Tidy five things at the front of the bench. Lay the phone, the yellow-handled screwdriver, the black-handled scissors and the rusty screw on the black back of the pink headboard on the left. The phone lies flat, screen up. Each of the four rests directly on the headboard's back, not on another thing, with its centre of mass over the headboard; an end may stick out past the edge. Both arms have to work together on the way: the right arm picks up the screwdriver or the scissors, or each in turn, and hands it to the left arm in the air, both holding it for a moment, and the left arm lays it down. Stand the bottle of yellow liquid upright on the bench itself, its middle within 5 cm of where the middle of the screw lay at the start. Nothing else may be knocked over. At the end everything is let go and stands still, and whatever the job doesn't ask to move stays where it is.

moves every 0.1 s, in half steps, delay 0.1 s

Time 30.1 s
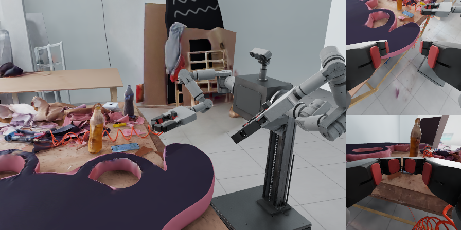C521 R469680677420518443442501582001e519622778 L575637552442571540557500582106e673610534 E500535

R557474413501482498500
R561490410500482500500
R561492410500484500500
R561494410500484500500
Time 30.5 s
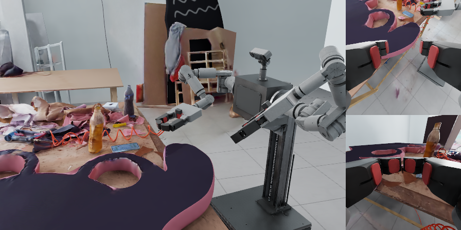C521 R480677662427520435433501575001e521616775 L574637552442571540557500582106e673610534 E500535

R561496408500482500500
R561496408500482500500
R560496412500484500500
R561494408500484500500
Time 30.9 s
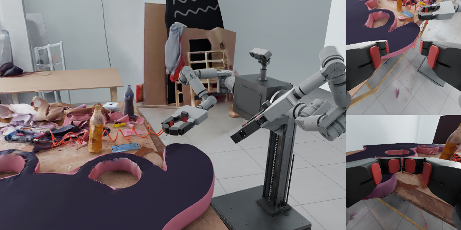C521 R492676643436520426425500566001e523616766 L574637552442571540557500582106e673610534 E500535

R563494409500484500500
R563494409500484500500
R563496409500482500500
R561496408498482499500
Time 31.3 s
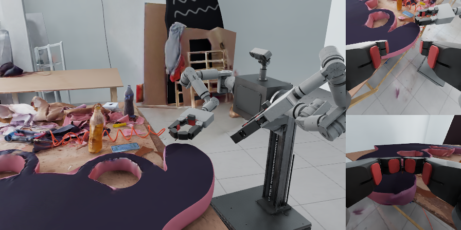C521 R505675624445520419418500557001e527617757 L574637552442571540557500582106e673610534 E500535

R561496410498484499500
R563494409499484502500
R565496410499484502500
R562496413500484500500
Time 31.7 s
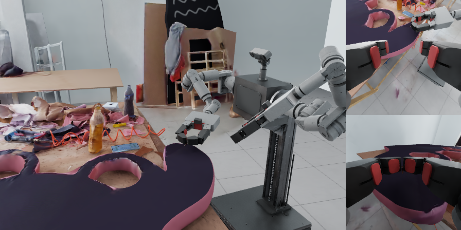C521 R517674605454519413412500547001e531619749 L574637552442571540557500582106e673610534 E500535

R550512425500486500500
R545530437500488500500
R527542466500492500500e500554485
R506548492e493556497
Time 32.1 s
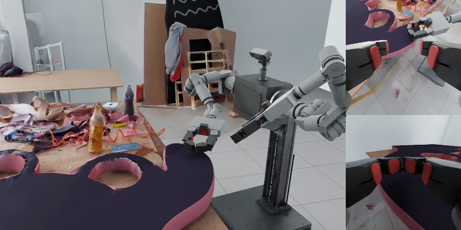C521 R529679589464519409407500537001e535625742 L574637552442571540557500582106e673610534 E500535

R501538498
R500524500
R502510501
hold
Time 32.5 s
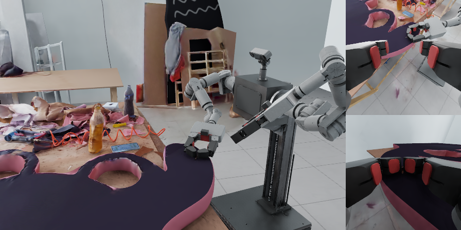C521 R528685589464519409407500537001e534631741 L575637552442571540557500582106e673610534 E500535

hold
hold
R500496500500500500540
R500494500500500500540
